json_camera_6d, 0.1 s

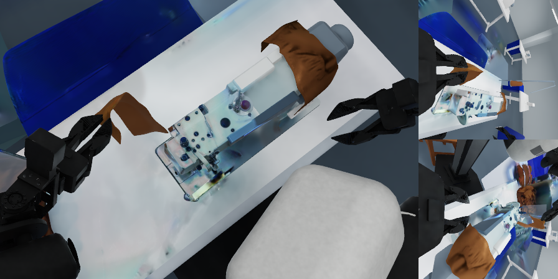R 287 -27 832, -68 25 68, -16 -97 20, 40. L -213 -37 731, 34 -62 71, 87 49 1, 8. Camera 1015, 0 -21 -98
{"right": {"position": [0.287, -0.027, 0.832], "rotation": [-0.713, -0.029, -0.701, -0.156, -0.967, 0.200], "gripper": 0.040}, "left": {"position": [-0.213, -0.037, 0.731], "rotation": [0.353, -0.615, -0.705, 0.873, 0.488, 0.012], "gripper": 0.008}}

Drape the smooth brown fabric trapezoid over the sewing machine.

{"right": {"position": [0.287, -0.027, 0.832], "rotation": [-0.713, -0.028, -0.701, -0.157, -0.967, 0.199], "gripper": 0.040}, "left": {"position": [-0.169, -0.095, 0.709], "rotation": [0.348, -0.652, -0.674, 0.887, 0.461, 0.013], "gripper": 0.000}}
